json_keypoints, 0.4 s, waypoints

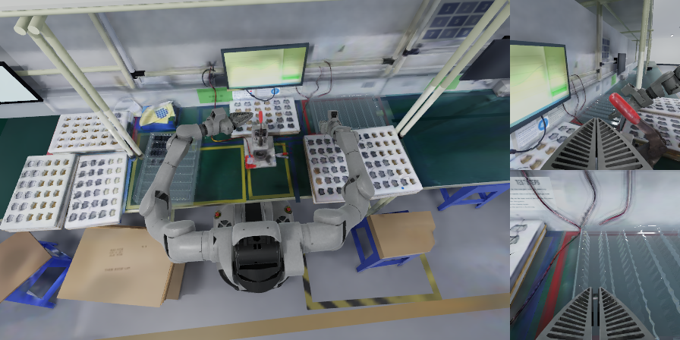R 763 -452 43, 74 -1 -67, -1 -100 0, 7. L 658 -23 280, 41 -89 -18, -91 -42 -1, 0. Camera -167 9 1290, 46 -3 -89, -8 -100 -1
{"right": {"points": [673.8, -451.6, 123.2, 763.2, -438.7, 42.9, 763.0, -466.0, 43.0]}, "left": {"points": [608.9, 84.7, 301.4, 649.1, -26.8, 280.1, 667.3, -18.5, 280.3]}}

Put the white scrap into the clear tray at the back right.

{"right": {"points": [674.2, -450.5, 123.9, 763.7, -437.8, 43.8, 763.5, -464.5, 43.8]}, "left": {"points": [608.8, 84.9, 301.9, 649.4, -26.5, 280.9, 667.6, -18.1, 281.1]}}
